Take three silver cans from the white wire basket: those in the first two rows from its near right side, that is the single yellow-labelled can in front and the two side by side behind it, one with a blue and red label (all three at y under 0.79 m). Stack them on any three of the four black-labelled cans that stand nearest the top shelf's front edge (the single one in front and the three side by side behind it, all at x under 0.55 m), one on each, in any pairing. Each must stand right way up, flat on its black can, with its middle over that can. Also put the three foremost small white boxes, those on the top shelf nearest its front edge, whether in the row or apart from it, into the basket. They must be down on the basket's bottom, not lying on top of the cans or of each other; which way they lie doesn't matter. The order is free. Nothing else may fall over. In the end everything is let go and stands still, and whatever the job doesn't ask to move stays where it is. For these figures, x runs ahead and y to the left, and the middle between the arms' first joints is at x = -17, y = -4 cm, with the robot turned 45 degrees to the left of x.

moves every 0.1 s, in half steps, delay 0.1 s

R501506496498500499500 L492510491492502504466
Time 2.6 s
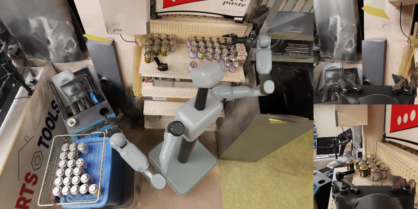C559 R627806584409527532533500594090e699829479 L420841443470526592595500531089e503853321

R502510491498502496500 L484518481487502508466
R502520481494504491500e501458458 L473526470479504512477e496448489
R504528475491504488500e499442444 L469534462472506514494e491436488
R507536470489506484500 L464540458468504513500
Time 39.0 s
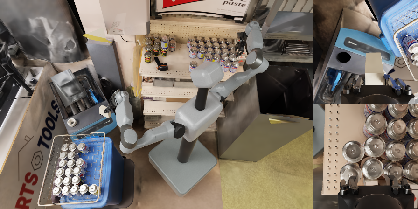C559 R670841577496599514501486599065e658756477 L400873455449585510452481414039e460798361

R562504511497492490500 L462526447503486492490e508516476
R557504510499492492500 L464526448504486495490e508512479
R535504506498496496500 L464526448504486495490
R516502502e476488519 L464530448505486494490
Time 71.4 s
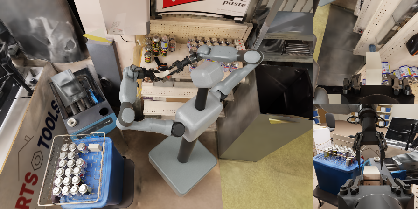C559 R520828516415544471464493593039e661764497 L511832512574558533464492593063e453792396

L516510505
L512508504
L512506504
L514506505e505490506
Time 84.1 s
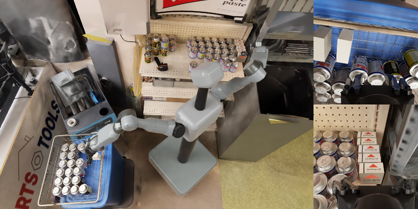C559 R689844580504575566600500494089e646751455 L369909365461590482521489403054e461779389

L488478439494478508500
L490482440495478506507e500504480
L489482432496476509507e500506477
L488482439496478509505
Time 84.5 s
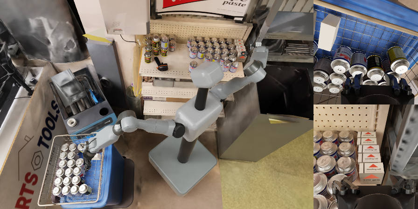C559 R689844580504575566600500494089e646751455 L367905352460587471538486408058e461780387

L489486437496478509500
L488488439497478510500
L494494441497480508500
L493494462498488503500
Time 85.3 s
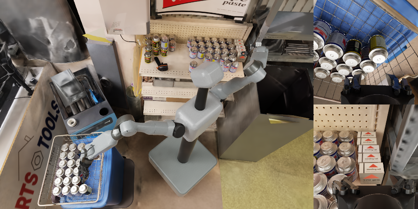C559 R689844580504575566600500494089e646751455 L365902332461582457560487421061e460784382

L495498484500494503500
L497498488
L496498489499496502500
L498498486500494503500
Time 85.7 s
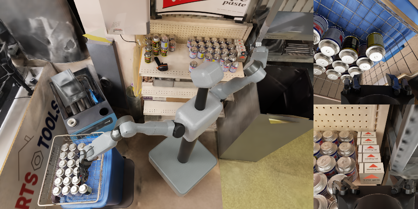C559 R689844580504575566600500494089e646751455 L364902329462581456563487423061e459785381

L497498488500494503500
L497498488
L496498495
hold
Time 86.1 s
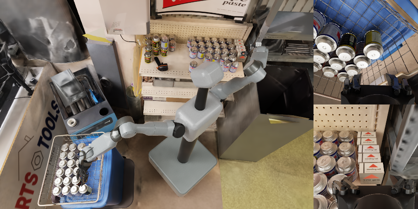C559 R689844580504575566600500494089e646751455 L364902327462581454565488425061e459786381

hold
hold
R502508504 L497512498498494503500
R502518507 L496524495496490505500
R503536512 L498544493494484505500
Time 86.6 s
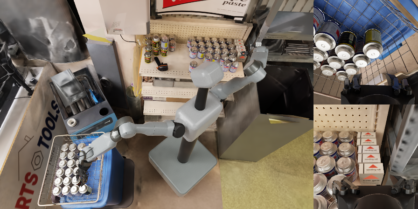C559 R690844581504574567600500494089e647752455 L364903326462579452567488427061e458788381

R501550518 L496550489491480506500
R498552523 L497560490494484505500
R495548526 L494558491495488504500
R498536523 L499552492497494500500
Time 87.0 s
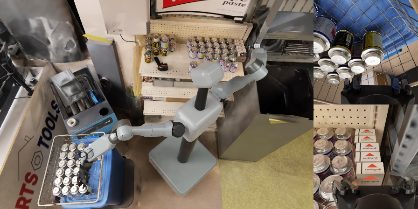C559 R691852585504574567600500494089e651753460 L363913323466575443576487437061e453797381

R497528520 L496544495
R498522519e525512514 L496534495
R497520518e524512511 L498528496
R492516517 L497520498
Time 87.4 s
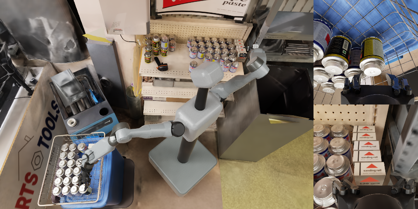C559 R691857589505575566600500493089e655755465 L363923321467575442577486438061e450805380

R494514515 L498520499
R496508509500500500460 L498512499499500502460
R496502505500500500460 L497504500502500501460
R495500504500500500460 L498500503502500501460
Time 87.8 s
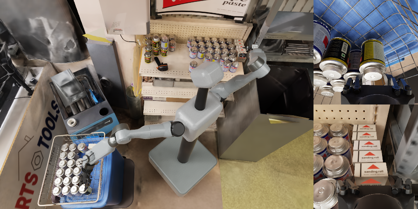C559 R691859591505575566600500493077e657756466 L363925321467574442577487438047e449808380

R496502502500500500460 L499500502500500500460
R496502502500498500460 L500500503500500500460
R496502502500498500460 L500500503500500500460
R496488499 L498488503
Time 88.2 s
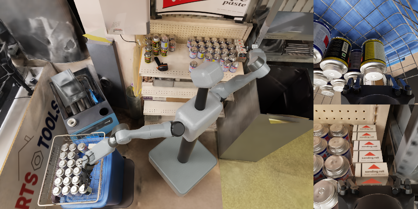C559 R691859591505575566600500493075e657755466 L363925321466574442578487438045e450807380

R497474498 L496474502
R501454496 L492454501500502500490
R505440494506498499490 L487440500
R506422492510494500490e494502451 L483434502499508502490
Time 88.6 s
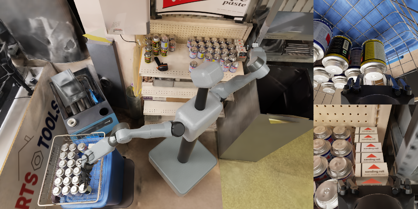C559 R690854590503575566600500494075e655755464 L363920321467575443577487438045e451803380

R508414486513492500490e498508439 L483434502500512500490
R510404490516490499490 L484420505503516500490
R508406486516490499490 L480404507503522500490
R509426492514494498490 L477406508503524500490
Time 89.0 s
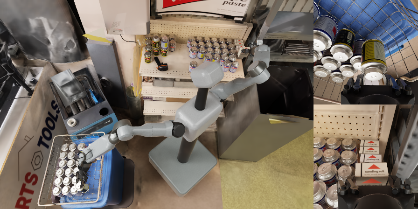C559 R690839587498570571600501502075e654755455 L360907323462577449570487430045e455794380

R508450493510496500490 L482424504503518500490
R504466495507496500490 L487440500502514501490
R505476496 L488456499500510503490
R504484498 L490464500500508500490
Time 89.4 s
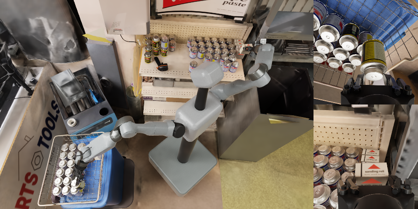C559 R690830586496566575600500505075e653756450 L358894325457579456560489421045e460784380

R503488500 L492466501500508500490
R504488498 L487462500500508503490
R504490498e507506490 L488466499499506502490
R503492500e507508490 L491474498499504502490
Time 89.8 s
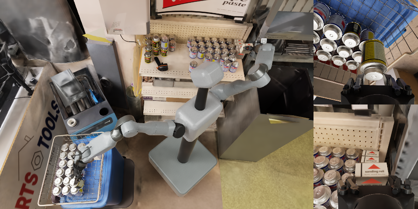C559 R690829586496566575600500505075e653756449 L357889326455580460555489417045e462781380

R502492501 L490476500
R503494500 L491476498499504502490
R503496500 L491476498
R503496500 L490474497499504502490
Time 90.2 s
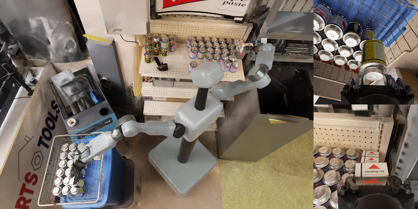C559 R691828586496566575600500505075e654757448 L357886326455580461553489416045e463780380

L488474499
L492480497
L492486497
L494488498
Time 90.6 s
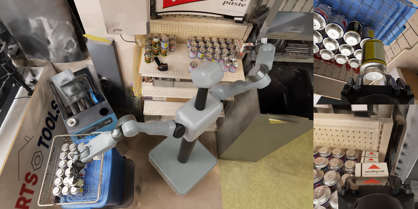C559 R691828586496565576600500505075e654757448 L356885326454580462552490415045e463780380

L494488498
L494488498
L494492498
L496494499
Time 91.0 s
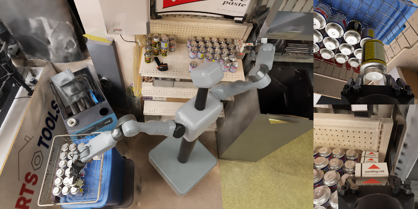C559 R691828586496565576600500505075e654757448 L356884326454580462552490415045e463779380

L498496499
hold
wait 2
R484498498499494502490 L505496514500502503490
R470494497498488503490 L508492529500504503490
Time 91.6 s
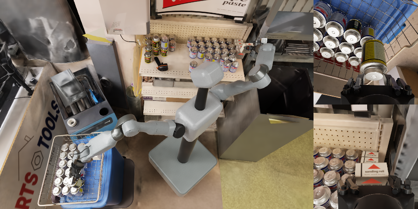C559 R690828586495566575600500506075e654757448 L355883326453579461552490415045e464778381

R450490497494482505490 L516490552502506501490
R435488497490478507490 L522488564502508501490
R436488499488478506490 L524488568503508502490
R436490499488480506490 L524490568503508502490
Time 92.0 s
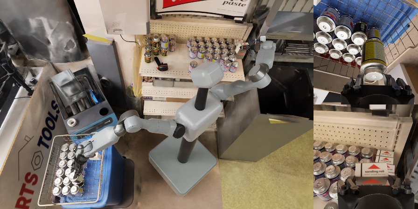C559 R679825584482569570598506519075e654757449 L358879336449578464548491413045e468773384

R433492500488478506490e481480536 L526492569502508501490
R434494498489478504490e476478539 L523490570502506501490
R438496496489480504490 L524490568503506502490
R432496494491478506490 L526488569503508502490
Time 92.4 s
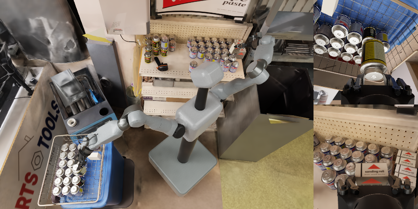C559 R664822583466573560593514535075e651754455 L363875350445577467544492410045e474765390

R434496495491480506490 L524490568503508502490
R433500493494482505490e475484526 L523490570503506502490
R430502490495482506490e473484522 L526488569503506502490
R435506487494484505490 L524488568502508501490
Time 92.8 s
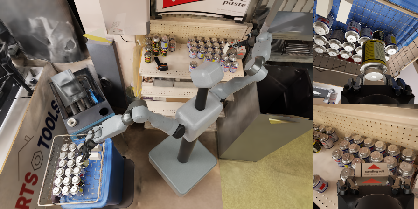C559 R650821581455573551586520547075e649752458 L367872364442576470540495408045e480760394

R432504487496484505490 L525488566502508501490
R428504486498484506490 L526488569503508502490e529480504
R429504485500486507490 L525488566503508502490e529482502
R430504483500486507490 L527488568502510501490
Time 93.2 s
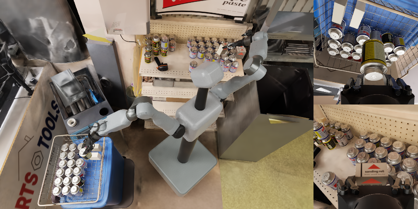C559 R638821578448572546580523555075e648751459 L371869375439575474535496407045e485756396

R427504481501486508490 L529488569502510501490
R429504482501486508490 L527488568502508501490
R430506480502488507490 L528488566502508501490
R428504479504488508490e515510476 L529488569502510501490
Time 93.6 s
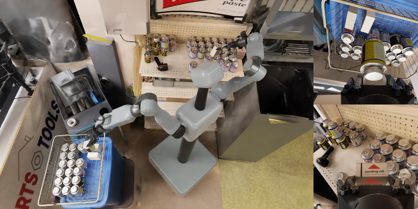C559 R622822574439568541573527563075e648752456 L377865389436574478529497404045e492752399

R432504477504490508490e521514476 L528488566502510501490e527488488
R430504477506490509490 L529488564502512501490e524490478
R426508475506488509490 L529488569504512501490
R431508476506490509490 L531488566503512500490
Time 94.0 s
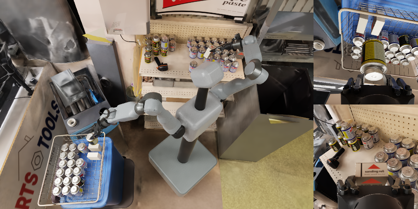C559 R610822571434564539567528569075e650754453 L381862400434573483522497403045e496750398

R432508477506490509490e530520483 L531486566502512501490
R429508475506490509490e540526483 L533486567502512501490e518494473
R429506475506490509490 L531488566500512500490e510498463
R428508473506490509490 L530488567503512500490
